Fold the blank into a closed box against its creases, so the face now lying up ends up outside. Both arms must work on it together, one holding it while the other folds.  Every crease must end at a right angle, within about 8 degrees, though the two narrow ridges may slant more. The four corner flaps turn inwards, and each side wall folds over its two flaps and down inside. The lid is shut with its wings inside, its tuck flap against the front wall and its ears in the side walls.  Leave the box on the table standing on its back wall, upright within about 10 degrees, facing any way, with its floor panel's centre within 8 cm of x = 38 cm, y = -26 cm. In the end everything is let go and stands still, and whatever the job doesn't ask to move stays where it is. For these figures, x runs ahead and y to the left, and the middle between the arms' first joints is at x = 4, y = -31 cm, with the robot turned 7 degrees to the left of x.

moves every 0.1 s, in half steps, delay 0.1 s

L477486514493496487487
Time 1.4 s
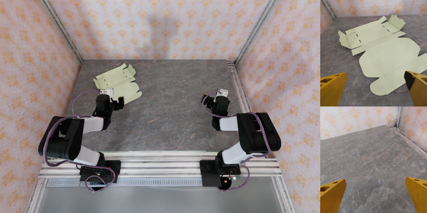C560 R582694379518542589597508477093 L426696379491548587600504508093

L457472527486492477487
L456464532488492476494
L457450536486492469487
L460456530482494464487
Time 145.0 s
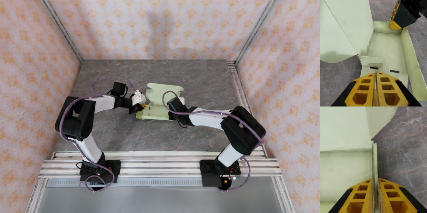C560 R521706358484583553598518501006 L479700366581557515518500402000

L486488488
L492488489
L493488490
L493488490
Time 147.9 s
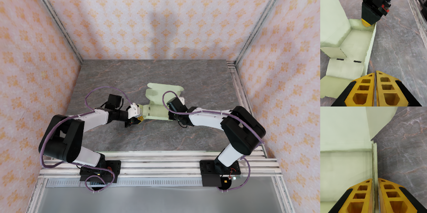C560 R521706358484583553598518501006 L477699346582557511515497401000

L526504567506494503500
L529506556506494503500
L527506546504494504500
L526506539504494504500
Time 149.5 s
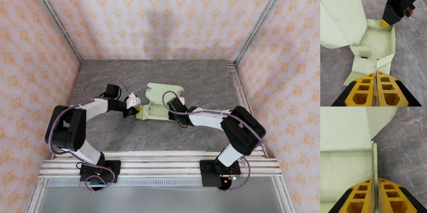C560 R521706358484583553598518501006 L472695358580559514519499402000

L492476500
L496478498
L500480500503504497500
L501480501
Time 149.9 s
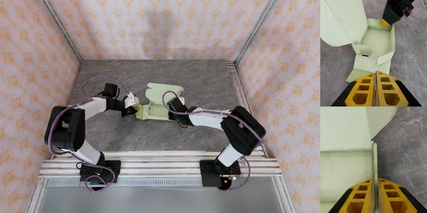C560 R521706358484583553598518501006 L471695358579559514518499402000

L501480504
L501482504
L500484503
L500490500
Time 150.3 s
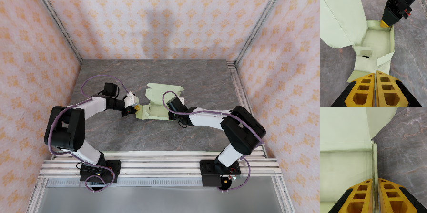C560 R521706358484583553598518501006 L471693359580558514517499402000

L500496500
hold
hold
hold
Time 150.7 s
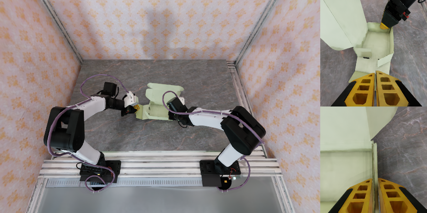C560 R521706358484583553598518501006 L471692359581558514517500401000

L511512495
L521522488497498500500
L530532482
L534542478494496503500
L523534486497496503500
L518528499498494504500
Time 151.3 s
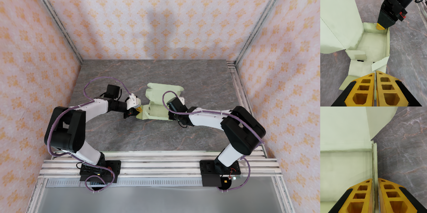C560 R521706358484583553598518501006 L476695355582557511515498401000

L517524506500492503500
L521528505498492504500
L521532499497494506500
L514534500496494507500
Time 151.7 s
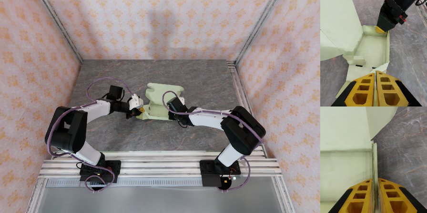C560 R521706358484583553598518501006 L479694356582555513516499401000

L511534503496494507500
L511536503496494507500
L514538503496494507500
L515536505496494507500
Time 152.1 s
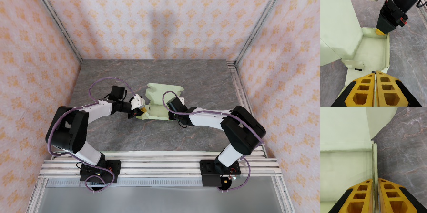C560 R521706358484583553598518501006 L481694356582555513516499401000

L510534504496494507500
L504532504497492506500
L503530506497492506500
L501530504498494507500
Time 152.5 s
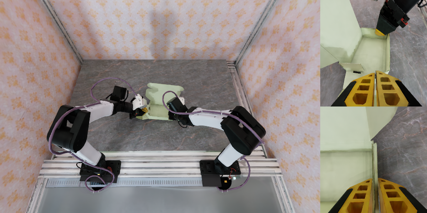C560 R521706358484583553598518501006 L482695356582555513516499401000

L500532500496494507500
L500532500496494507500
L499530499497496506500
L499520499
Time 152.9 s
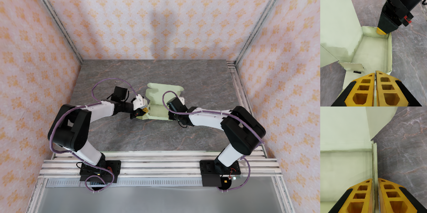C560 R521706358484583553598518501006 L482697356581557513517498402000

L499510501
L497508500
L496508498
L496506498
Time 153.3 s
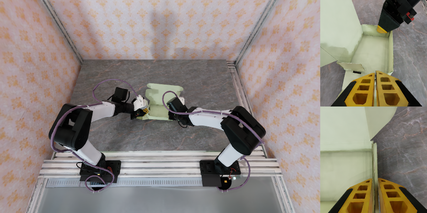C560 R521706358484583553598518501006 L483698357581557514518499402000

L496506498
L496506498
L497506497
L497506497
L497506497
L497506497
L497504497
L497504497
L499504499
L500504497
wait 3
L497494497501500501500
L494486497504500499500
L469484497
L448480495
L451478498
